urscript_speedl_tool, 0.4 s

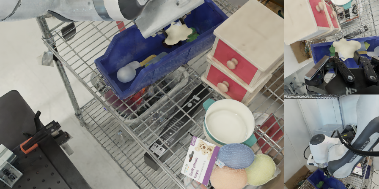R 76 692 533, 38 92 8, -84 38 -38, 45. Camera 885, 0 89 45, 100 0 0

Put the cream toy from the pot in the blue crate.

speedl(in_tool([-0.072, -0.020, 0.165, 0.05, -0.07, -0.28]), a=5)
rq_move(164)
